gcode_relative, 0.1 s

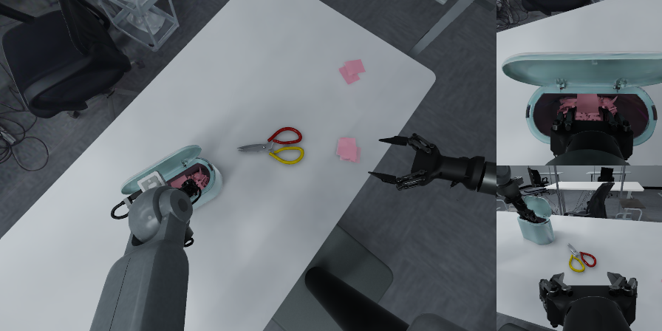R 305 -318 174, 79 25 -56, 30 -95 -1, 89. L 638 63 68, 32 -9 -94, -28 -96 0, 49. Camera 444 -1 755, 14 -16 -98, -75 -66 0

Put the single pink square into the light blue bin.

T2 G91 G1 X0.0 Y0.0 Z0.0 A0.0 B0.0 C0.0 S44.1
